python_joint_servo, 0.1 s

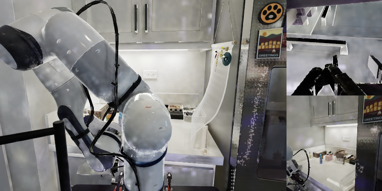R joints -87 -43 136 -165 -16 203 79, 298 173 -122, 36 -14 -92, 14 99 -9, 56. Camera -408 3 414, 98 0 -21, 0 -100 0
arm.servo_j([-1.514, -0.749, 2.366, -2.882, -0.278, 3.551, 1.371])
arm.gripper.move(0.056)

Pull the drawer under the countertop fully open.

arm.servo_j([-1.620, -0.897, 2.444, -2.780, -0.276, 3.609, 1.387])
